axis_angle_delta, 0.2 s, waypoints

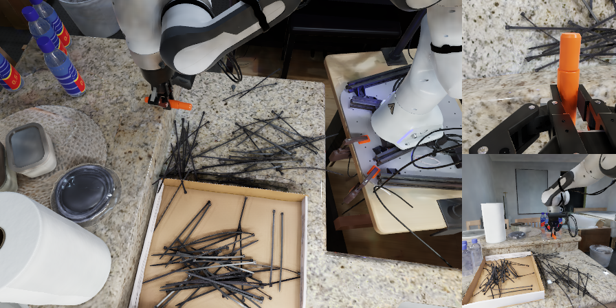R 698 -35 161, 0 0 -100, 33 95 0, 22. Camera 586 486 841, -5 -45 -89, -99 12 -1

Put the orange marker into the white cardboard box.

position: -2.6 4.4 -0.5; rotation: -0.04 0.02 1.00 9.6; gripper: 0.0
